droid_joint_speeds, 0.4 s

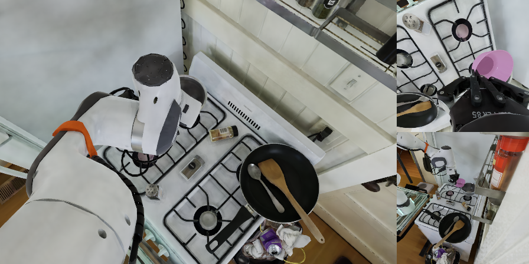R joints 25 -4 12 -136 5 140 56, 423 318 196, 10 12 -99, 41 90 15, 3. Camera 258 48 879, 28 25 -93, 70 -72 1

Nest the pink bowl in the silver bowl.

[-0.01, 0.33, -0.02, 0.36, -0.13, -0.04, 0.49, 1.00]
